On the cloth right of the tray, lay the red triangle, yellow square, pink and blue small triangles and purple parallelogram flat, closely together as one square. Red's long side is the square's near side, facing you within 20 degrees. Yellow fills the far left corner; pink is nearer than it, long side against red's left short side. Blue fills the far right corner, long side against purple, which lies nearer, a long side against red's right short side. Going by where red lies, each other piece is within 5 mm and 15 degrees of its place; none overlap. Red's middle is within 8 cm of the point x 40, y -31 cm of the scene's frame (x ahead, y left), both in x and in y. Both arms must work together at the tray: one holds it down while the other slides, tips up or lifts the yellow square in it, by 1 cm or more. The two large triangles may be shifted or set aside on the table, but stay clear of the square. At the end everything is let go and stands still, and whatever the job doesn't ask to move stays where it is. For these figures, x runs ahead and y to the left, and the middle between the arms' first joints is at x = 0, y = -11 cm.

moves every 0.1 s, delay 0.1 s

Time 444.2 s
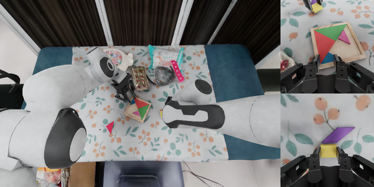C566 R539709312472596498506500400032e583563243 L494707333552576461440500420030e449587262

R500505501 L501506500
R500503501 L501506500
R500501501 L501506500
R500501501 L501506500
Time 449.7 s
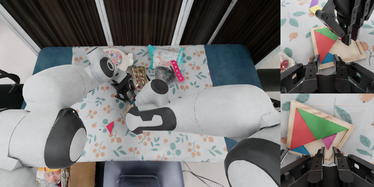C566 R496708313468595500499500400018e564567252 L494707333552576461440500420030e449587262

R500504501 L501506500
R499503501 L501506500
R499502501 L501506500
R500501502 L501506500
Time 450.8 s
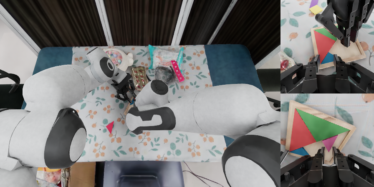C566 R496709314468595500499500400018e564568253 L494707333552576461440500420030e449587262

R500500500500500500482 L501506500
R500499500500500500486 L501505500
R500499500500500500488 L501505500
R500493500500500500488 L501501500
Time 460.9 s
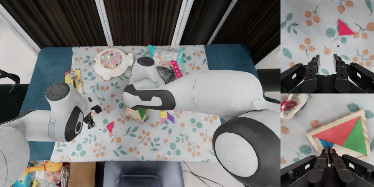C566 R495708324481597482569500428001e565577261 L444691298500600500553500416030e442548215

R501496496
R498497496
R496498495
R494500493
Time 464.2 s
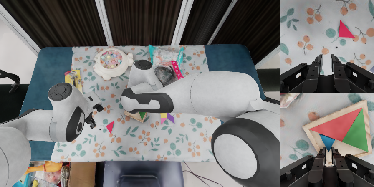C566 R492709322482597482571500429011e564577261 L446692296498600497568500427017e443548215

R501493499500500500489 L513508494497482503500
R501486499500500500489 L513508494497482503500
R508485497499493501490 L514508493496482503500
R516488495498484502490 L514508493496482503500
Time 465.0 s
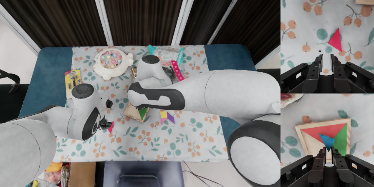C566 R506704319487595473589500455011e571574258 L458699290496599485597500474018e448551221

R522495494499490501490 L510506496498489501500
R523497494499489501490 L509507496498489500500
R528498493499484501490 L511509496497485500500
R524497494499489500490 L510509496497490500500
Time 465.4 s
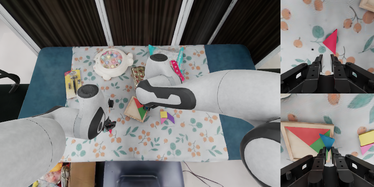C566 R517703317492595469596500474011e575572256 L462702288499598481600500494018e450552224

R524497496499490501490 L510508498497489501500
R526499493499485501490 L508507497497484500500
R524499494498489500490 L506506496497490500500
R526499495499489500490 L505506498497490500500
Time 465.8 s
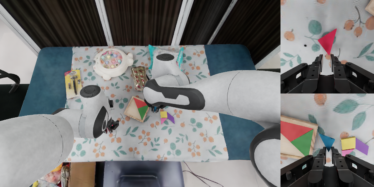C566 R529703315496594466599500489011e578571254 L465705286503597477599500510018e452554227

R528500494499485500490 L505504500497485500500
R523500495499489500490 L503503499497489499500
R524501496499490500490 L502502500499496500500
R522501495499488500490
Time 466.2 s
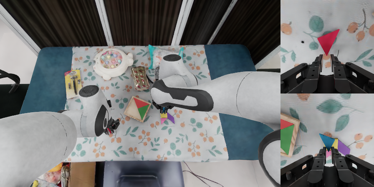C566 R538704314502594465600501507011e581570253 L466707286506597475597500524018e453555228

R523502494499489500490
R514500497499494500490
R511500498499494500490
R509500498499492500490
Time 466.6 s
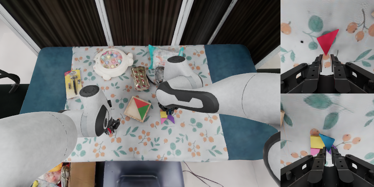C566 R545705312507593464598500519011e583570252 L466706286506597475597500525018e453555228

R512501498500492500490
R512501498500493500490
R508500498500495500490
R505499499500497500490
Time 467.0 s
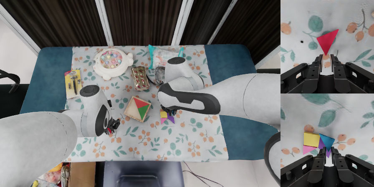C566 R549706311510593464596500529011e583570252 L466706286506597475597500525018e453555228

R506500499499493499490
R507501498499489499490
R506502498499489499490
R504502499499493500490
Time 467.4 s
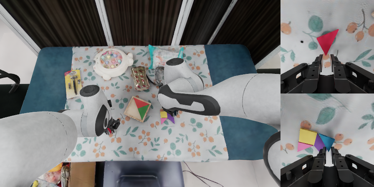C566 R552706311516592465591500541011e583570252 L466706286506597475597500525018e453555228

R503500500499497500490
hold
hold
hold
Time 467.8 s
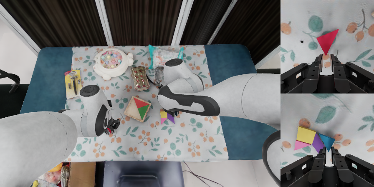C566 R552707311517592464590500543011e582570252 L466706286506597475597500525018e453555229

hold
R498501499 L498502501
R497502498500499500490 L497504502
R498503498 L498506502
R499504499 L500508502
R500504501 L501506501
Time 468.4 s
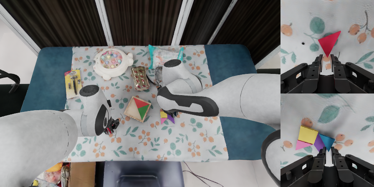C566 R552707310517592464590500544011e582571253 L466708287506597475597501525018e453556230

R500503500 L501504501
R500502500 L500503501
L501502500
R499501500 L500502500
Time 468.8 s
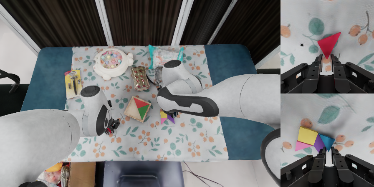C566 R552708310517592464590500544011e582571253 L466709287506597474597501525018e453556231

hold
hold
hold
hold
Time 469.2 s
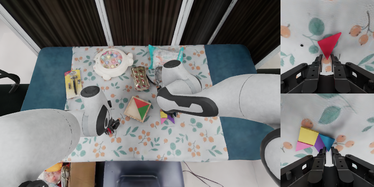C566 R551708310517592464590500544011e582571253 L466710287506597475597501525018e454556231

hold
hold
hold
R500499500500500500540 L501500500500501500482
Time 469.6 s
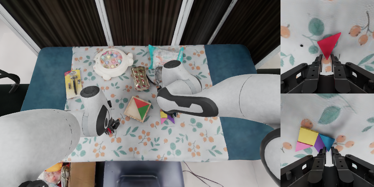C566 R551708310517592464590500544011e582571253 L466710287506597475597500525018e454556231

R500499500500500500540 L501500500499501500482
R500492500500500500540 L500500500499500500485
R501485500500500500540 L499500500500500500488
R509479497503505502540 L499493500500500500488
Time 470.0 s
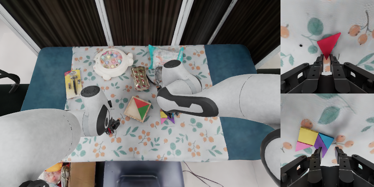C566 R551706310518592465590500544037e583569250 L466710287506596474597500524013e453556231

R518479493505510503540 L500487500500500500488
R528481490506510503539 L506485500499506500490
R529482489505508502531 L511488500499512500490
R523483492504507502523 L514494501499512500490
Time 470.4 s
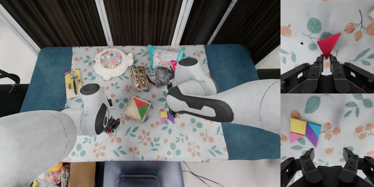C566 R562698308510595470595499531070e583561241 L468705287504596474599500516013e453555228

R525484492504507502515 L518494503499511500490
R528486491504508502506 L521493503498512501490
R529486491504508502500 L524493504498512501490
R528486490505507502500 L526494504499512501490
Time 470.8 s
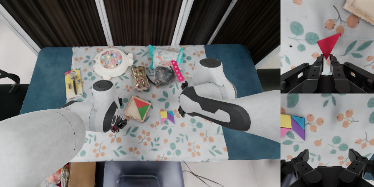C566 R574692306505597475598500519085e581555231 L477702288500596472600500498013e456555228

R528487492505507501500 L525496504499513500490
R528488491504507501500 L525496503499512500490
R528490491504508501500 L526496504499512501490
R530490492505508501500 L526497505499513501490
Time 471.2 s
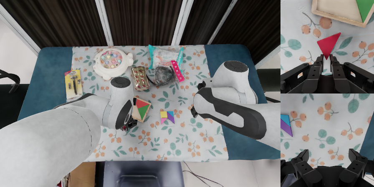C566 R586687303501598481600500508085e578551223 L488701290495596472598500480013e460557230

R529491491505507500500 L526497504498512501490
R528492491505507500500 L526498504498512501490
R529493492505508500500 L525498505499513501490
R528494491504507500500 L525498505499511501490
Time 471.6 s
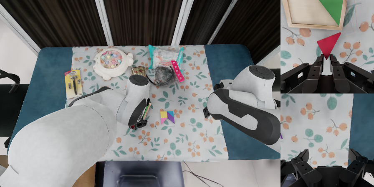C566 R599684300500599488600500496085e575548218 L499700292489595472592500462013e464560232

R527496492505507500500 L528500504499512501490
R525497493506509500500 L530501506499515501490
R519498494504507500500 L524500505499511501490
R512500495504507500500 L525500504499511501490
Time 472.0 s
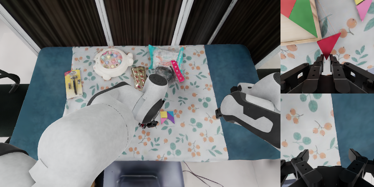C566 R610683297499600495599500484085e574548215 L511701294483595473584500446013e470564235

R507502500505509499500 L526501506499514501490
R506502498504507499500 L525502504499511501490
R503501497 L526503503499511502490
L521503506500512501490
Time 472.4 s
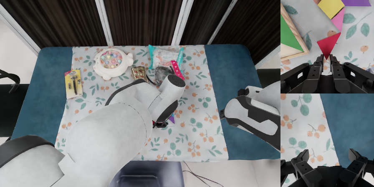C566 R612683297500600500597500475085e574547214 L521702295478594475573499432013e476569237

L524502506500511501490
L521504503499510502490
L514503504499509502490
L511502504500508501490
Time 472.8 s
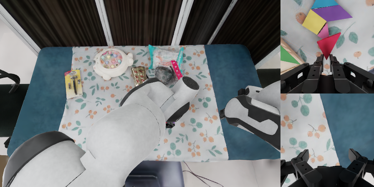C566 R612683297500600500597500475085e574547214 L530704297473594479562500421013e480573239

L509501502500506500490
L507501501500505501490
L504501503500503501490
L504501502500506501490
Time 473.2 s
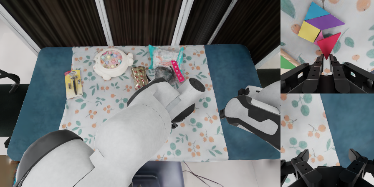C566 R612683297499600500597500475085e574547214 L533705298472594481556500417013e482576240

L505501502499509501490
L506502502500510501490
L505503502500508501490
L501501501500504501490
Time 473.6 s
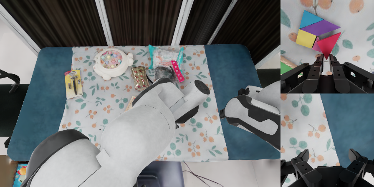C566 R612683297499600500597500475085e574547214 L535706298469594484545500411013e484578240

hold
L500498502
L500499502
L499499501
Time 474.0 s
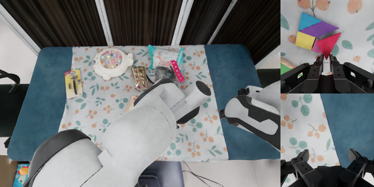C566 R612683297499600500597500475085e574547214 L536706298468594484544500410013e484578240

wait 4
L501501499
L502502499
L502505499
L501506500
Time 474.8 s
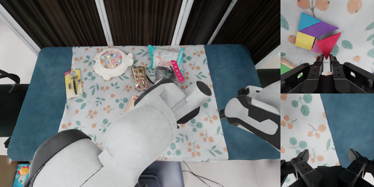C566 R612683297499600500597500475085e574547214 L536706298468593484544499410013e484578240

L501506501
L502503502
L502501503
L502501503
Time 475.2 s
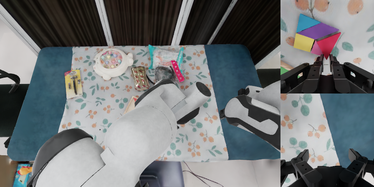C566 R612683297499600500597500475085e574547214 L536708298468593484544500410013e485579241

hold
hold
hold
hold
L500500500500500500540
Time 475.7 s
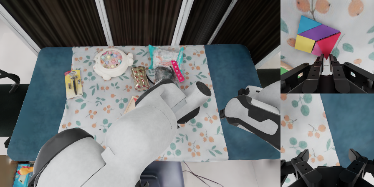C566 R612683297499600500597500475085e574547214 L536708299468593484544500410013e485580241

L500499500500500500540
L500493500500500500540
L500487500500500500540
L500476499500500500540
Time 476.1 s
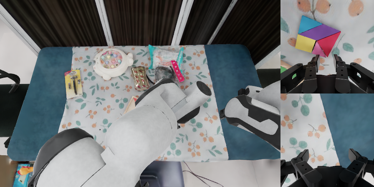C566 R612683297499600500597500475085e574547214 L536706299468593484544500410039e484578240

L500470499500501500540
L499466498500500500537
L499465498500500499528
L499469498499500499520
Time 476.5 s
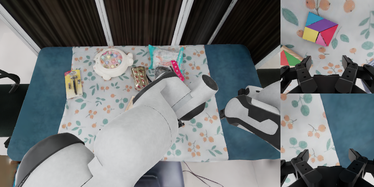C566 R612683297499600500597500475085e574547214 L536692299468593485544501410074e482573237

L500473498499500500511
L500483498
L501489498
L500496498
